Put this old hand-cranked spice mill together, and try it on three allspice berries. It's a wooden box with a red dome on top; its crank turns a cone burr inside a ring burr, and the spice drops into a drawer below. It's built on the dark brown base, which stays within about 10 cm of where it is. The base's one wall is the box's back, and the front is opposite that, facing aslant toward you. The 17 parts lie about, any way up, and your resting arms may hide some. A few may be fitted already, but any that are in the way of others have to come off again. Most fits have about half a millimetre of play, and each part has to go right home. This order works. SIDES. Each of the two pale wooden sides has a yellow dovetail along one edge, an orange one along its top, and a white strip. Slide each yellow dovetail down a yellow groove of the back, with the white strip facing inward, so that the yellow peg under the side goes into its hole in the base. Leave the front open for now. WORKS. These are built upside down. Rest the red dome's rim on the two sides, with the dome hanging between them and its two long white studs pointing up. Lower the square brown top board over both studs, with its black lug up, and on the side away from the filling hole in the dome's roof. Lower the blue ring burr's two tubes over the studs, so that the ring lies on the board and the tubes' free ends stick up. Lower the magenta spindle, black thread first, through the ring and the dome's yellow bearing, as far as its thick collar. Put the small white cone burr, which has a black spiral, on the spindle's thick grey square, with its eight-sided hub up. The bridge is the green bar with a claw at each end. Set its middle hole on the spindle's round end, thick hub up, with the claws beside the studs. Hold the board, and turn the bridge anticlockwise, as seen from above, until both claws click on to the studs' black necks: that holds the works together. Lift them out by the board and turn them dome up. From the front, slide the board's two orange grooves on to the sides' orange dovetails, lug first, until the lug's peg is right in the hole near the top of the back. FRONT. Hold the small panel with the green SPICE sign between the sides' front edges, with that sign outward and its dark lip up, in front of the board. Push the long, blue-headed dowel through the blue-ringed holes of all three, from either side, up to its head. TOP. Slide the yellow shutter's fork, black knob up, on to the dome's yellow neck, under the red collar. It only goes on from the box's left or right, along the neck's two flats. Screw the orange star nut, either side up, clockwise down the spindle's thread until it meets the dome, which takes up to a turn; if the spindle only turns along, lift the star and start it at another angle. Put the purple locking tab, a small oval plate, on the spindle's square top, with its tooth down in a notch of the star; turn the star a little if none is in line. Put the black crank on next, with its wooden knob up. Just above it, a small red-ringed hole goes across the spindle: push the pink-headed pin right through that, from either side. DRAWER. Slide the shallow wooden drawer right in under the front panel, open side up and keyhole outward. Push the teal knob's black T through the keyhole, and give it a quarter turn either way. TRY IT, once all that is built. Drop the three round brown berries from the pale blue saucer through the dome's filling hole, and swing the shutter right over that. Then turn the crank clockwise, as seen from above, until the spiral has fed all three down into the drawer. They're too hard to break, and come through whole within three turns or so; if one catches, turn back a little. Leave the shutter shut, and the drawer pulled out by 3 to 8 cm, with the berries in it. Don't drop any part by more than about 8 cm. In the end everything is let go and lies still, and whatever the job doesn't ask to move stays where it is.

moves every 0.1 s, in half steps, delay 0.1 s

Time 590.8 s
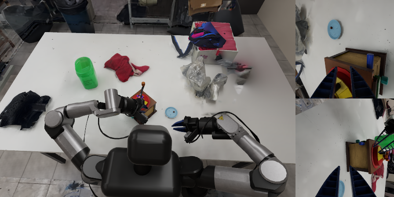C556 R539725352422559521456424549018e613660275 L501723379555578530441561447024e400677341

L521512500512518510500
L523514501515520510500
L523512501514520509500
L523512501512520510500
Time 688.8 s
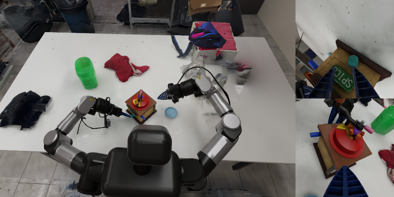C556 R519720399418557502474458587000e597680334 L473745381579562497450566557033e386711326

L501506506498500501500
L500506504496500502500
L500508504
L501506506
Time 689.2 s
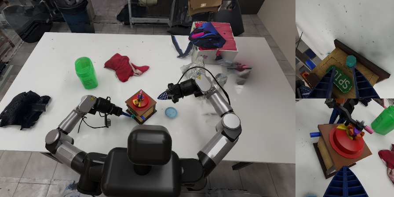C556 R519720399418557502473458587000e597680334 L473747383579562496450567555033e387712328

L501506506497500499500e501490506
L501506506e502488508
L499508507
L500504504498500501500
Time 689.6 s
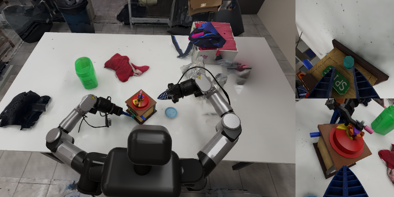C556 R519720399418557502474458587000e597680334 L473748384579561495450568554033e388711329

hold
hold
hold
hold
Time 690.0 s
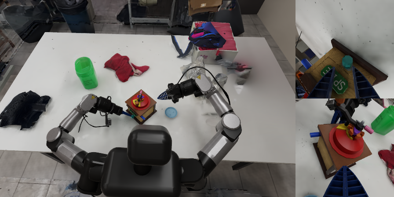C556 R519720399418557502474458587000e597680334 L473749384579561495450568554033e388711329

L503506501
L504510500
L504512500
L504510500
L504512500
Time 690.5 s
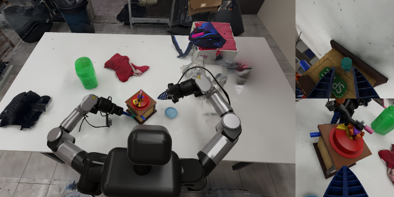C556 R519720399418557502474458587000e597680334 L474750384579561495450568554033e389712330

L504510500
L504510500
L503508501
L504508500
